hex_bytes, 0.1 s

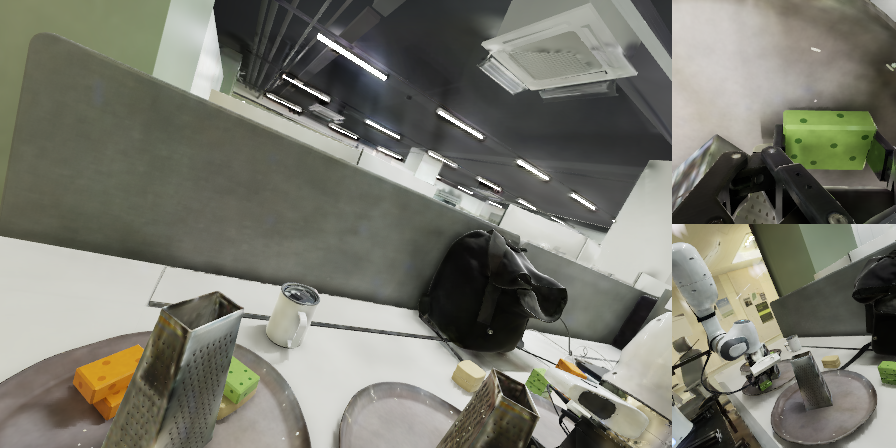R 390 326 254, -27 96 -11, 36 -1 -93, 61. Camera 346, 6 16 99, 93 -36 0

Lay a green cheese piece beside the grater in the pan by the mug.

8068007FD800800800C68
